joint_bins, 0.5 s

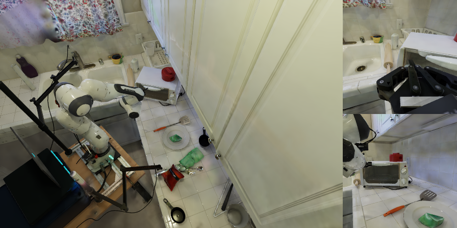R joints 6 -13 -4 -157 120 128 30, 495 159 180, 64 72 -25, 75 -66 2, 0. Camera -72 -787 1290, 42 42 -81, 70 -71 0

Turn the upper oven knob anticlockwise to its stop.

129 129 127 128 129 126 128 0
